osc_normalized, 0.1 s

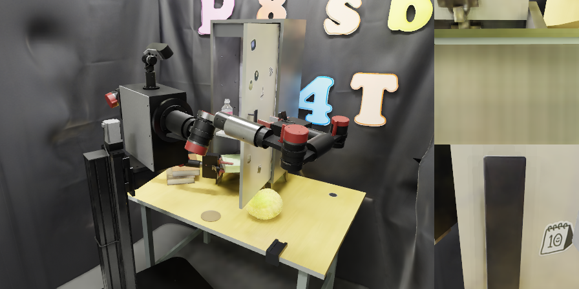R 325 -342 556, -15 99 7, 99 15 0, 69. L 465 54 171, 65 -76 -1, -2 0 -100, 40. Camera -550 -1216 902, 55 76 -34, 81 -59 0

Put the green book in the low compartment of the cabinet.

[0.000, 0.000, 0.000, 0.000, 0.000, 0.000, -1.00, 0.025, 0.044, -0.005, 0.009, -0.003, -0.050, 1.00]
